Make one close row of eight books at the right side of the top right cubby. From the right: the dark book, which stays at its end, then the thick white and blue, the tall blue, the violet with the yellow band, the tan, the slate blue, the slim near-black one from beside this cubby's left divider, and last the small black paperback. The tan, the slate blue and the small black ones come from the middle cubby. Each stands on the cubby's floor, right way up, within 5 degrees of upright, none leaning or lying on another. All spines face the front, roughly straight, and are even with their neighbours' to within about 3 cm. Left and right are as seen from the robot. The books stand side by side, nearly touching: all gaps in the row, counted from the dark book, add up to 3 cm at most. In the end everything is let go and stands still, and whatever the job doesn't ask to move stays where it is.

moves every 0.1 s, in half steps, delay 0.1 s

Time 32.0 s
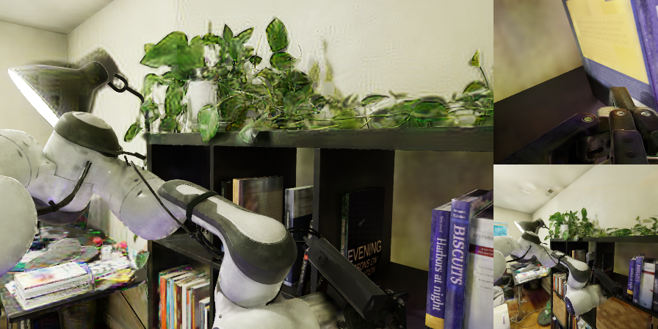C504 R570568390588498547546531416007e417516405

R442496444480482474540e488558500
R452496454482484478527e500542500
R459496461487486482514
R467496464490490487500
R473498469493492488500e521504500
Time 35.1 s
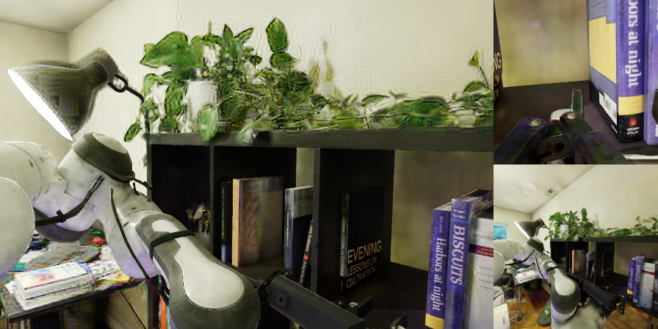C504 R556567375578485561562506422053e422524405

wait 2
R499502505e496496500
R493508516e491484501
R481514534501502497500e487468501
R466524557504504495500e478444501
R450530585505504493500e469420499
R433528608508506491500e462398494
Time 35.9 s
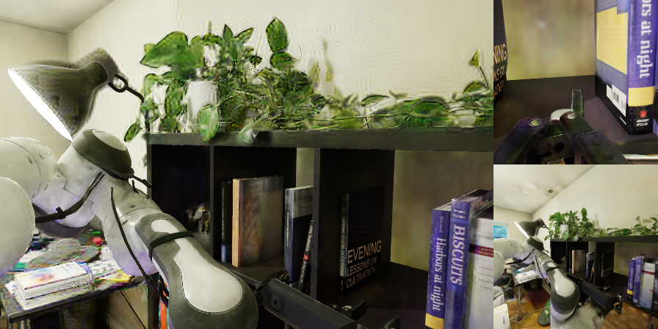C504 R554570379577486562563504422053e421520405

R417522624510510490500e458382487
R401516636510512490500e456368479
R386510647509514492500e454360469
R373500652509514495500e456354456
R362488657508516498500e459352445
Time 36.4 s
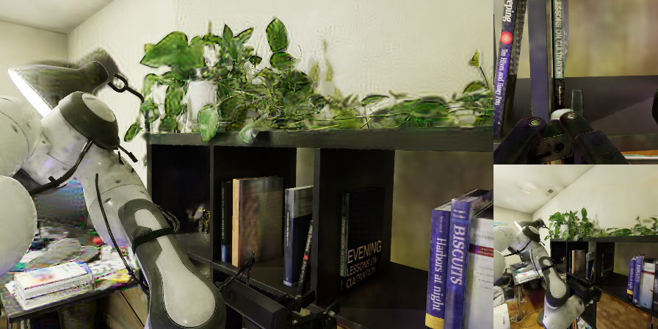C504 R536576406576479562564501423053e414501402

R350476656507514500500e463354436
R343464651504514502500e468360426
R337452641500512504500e473368418
R338444627500510507500e478380414
R342438610498510508500e482394413
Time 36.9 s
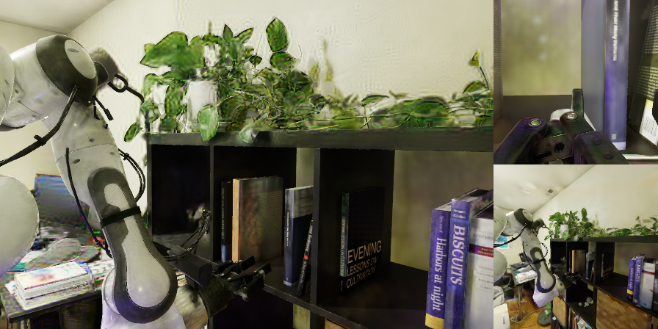C504 R507569438576475560562500422053e408476391

R351438594496508509500e486408416
R366442576496506509500e488424424
R385452557494504510500e491442436
R411470538494504510500e492460451
R439490519494504510500e492476470
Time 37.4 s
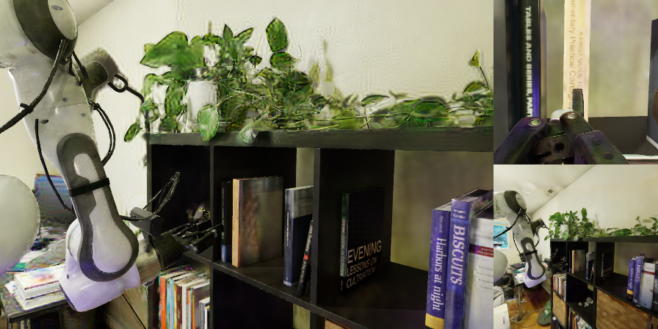C504 R480553458575475561563499422053e407460376

R464512502496506509500e491492489
R480526493495506507500
R487534489495506507500
R489536488495506507500
R490536490495506507500
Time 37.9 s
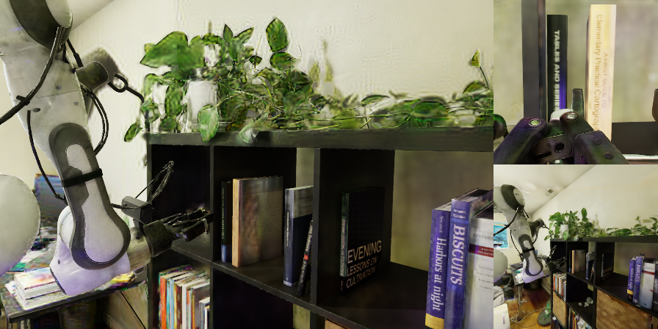C504 R476549460575475561563499422053e407456372

R490534490495506507500
R489530493497504506500
R494522497
R497514499
R501510502
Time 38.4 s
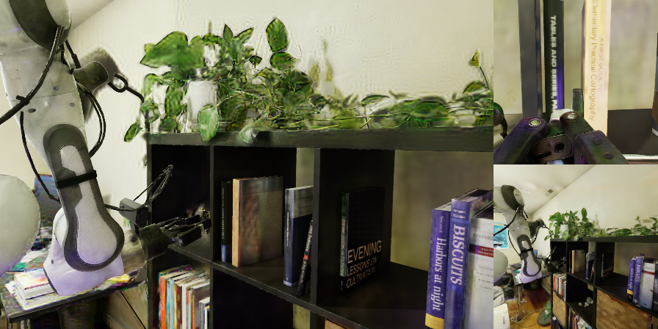C504 R474552459578479559561500421053e407456372

R502508503
R502506503
R502504503
R501500506
R501498506
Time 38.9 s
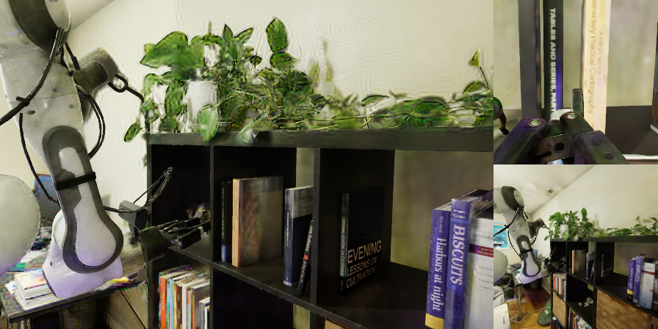C504 R474553458578480560561499420053e406457372

R503496505
R504496502
hold
hold
hold
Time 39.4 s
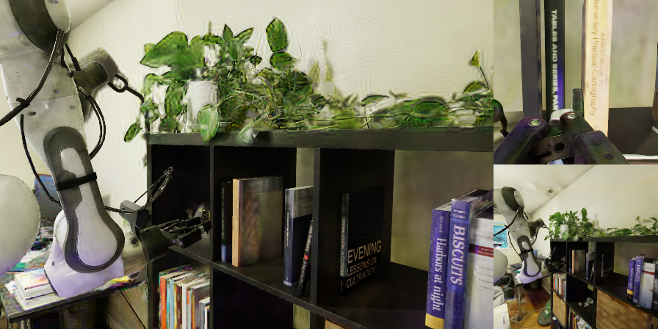C504 R475553459578479559561500420053e406457373

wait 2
R509506508
R519514517
R539526535
R555540551
R549538548
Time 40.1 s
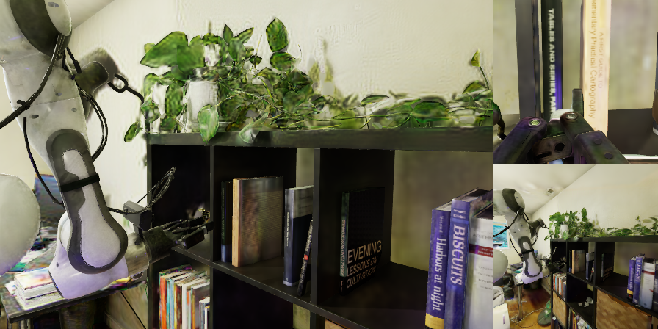C504 R477554461578478558560501420053e406459375

R552542553
R554542557
R554532557497496502500
R555524556497496502500
R554516554497496502500
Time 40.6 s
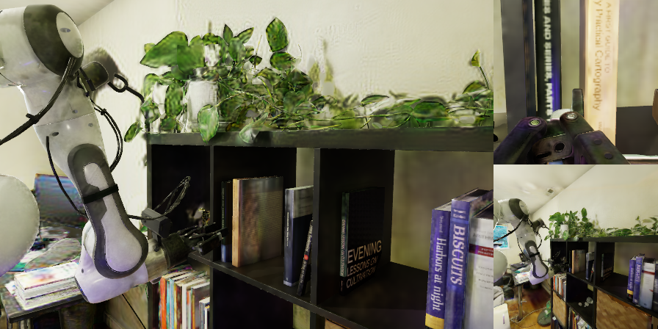C504 R486559468579477557559501419053e406466383

R552510550497494502500
R551508549497494502500
R552508546495494503500
R539508535495494503500
R536510534495494503500
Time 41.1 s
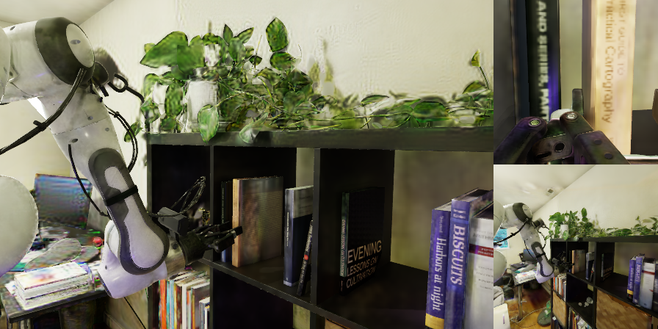C504 R495560475579477557559501419053e409470387

R531508533496494500500
R525508527496494500500
R526510522496492500480
R526510517494490501480
R526510513495488503481
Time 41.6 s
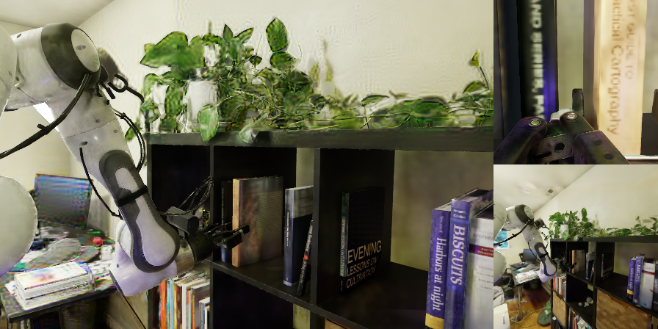C504 R499560478578477558559501419045e411472388

R528508509495488503500
R529506506495490503500
R533506504495490503500
R531508501495492503500
R527508498495494503500
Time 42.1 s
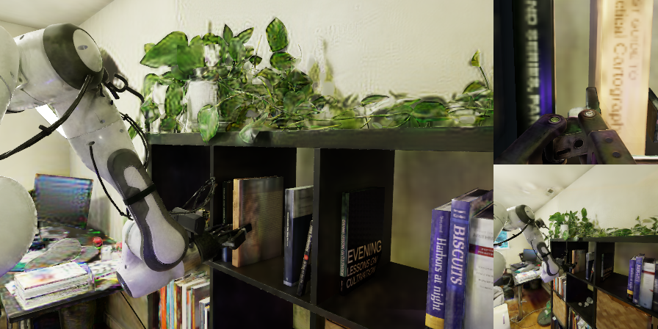C504 R501560479575477561563501423034e412473389

R522508499495496503500
R518508499495496503500
R516508500495496503500
R516508500495496503500
R515506498
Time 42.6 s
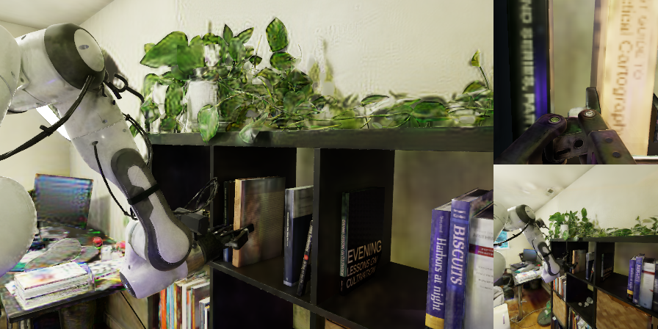C504 R502561480575478563564500424034e413473389

R511502498
R504498500
R495496503
R493496504
R493496504
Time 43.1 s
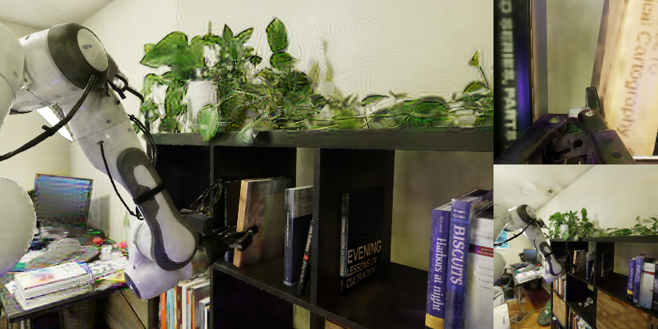C504 R505562479574479563565500424034e415473389

R493496504
R495494503
R494494501
R494494501
R496494500
R495496499
R495496499
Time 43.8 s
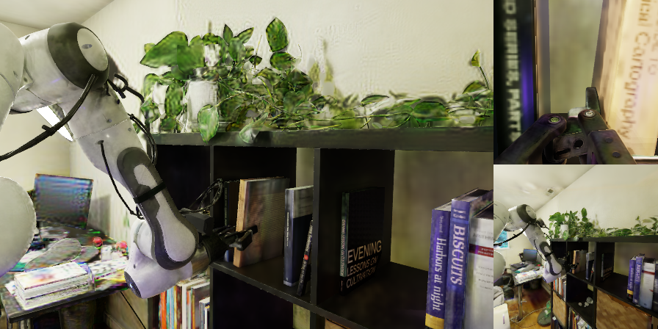C504 R505561480574479564565500424034e415473389

R496498498
R498500497
R498500497
R498500497
R498500497
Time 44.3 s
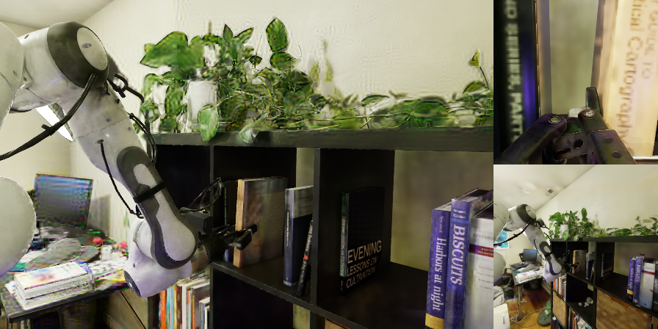C504 R504561480574479564565500424034e415472389

R498500497
hold
hold
hold
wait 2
R502500499502500499465
